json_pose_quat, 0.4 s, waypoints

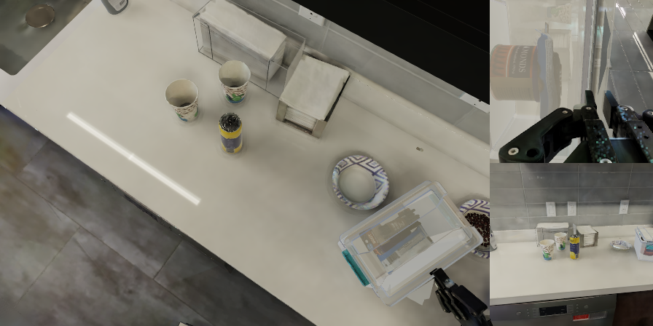R 475 -290 138, 61 79 -1, 0 1 100, 15. Camera 298 95 959, 31 11 -94, 35 -94 1
{"arm": {"position": [0.475, -0.290, 0.138], "rotation": [0.227, 0.229, 0.671, 0.667], "gripper": 0.015}}

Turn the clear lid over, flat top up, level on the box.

{"arm": {"position": [0.477, -0.288, 0.139], "rotation": [0.231, 0.231, 0.670, 0.667], "gripper": 0.000}}
